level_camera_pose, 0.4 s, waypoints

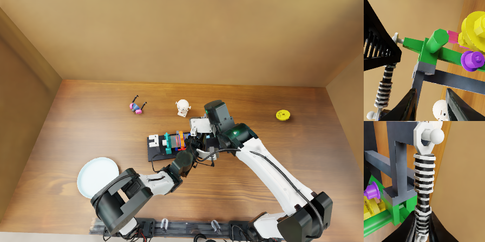R 124 654 380, -3 71 71, -14 -70 70, 14. L 89 708 336, 51 5 86, 24 95 -19, 31. Camera 895, 0 87 49, 100 0 0
R531663345497571571486430570014 L522677334551505586524595481031

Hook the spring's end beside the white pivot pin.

R531664345494571571488429570000 L522677334551505586524595480030
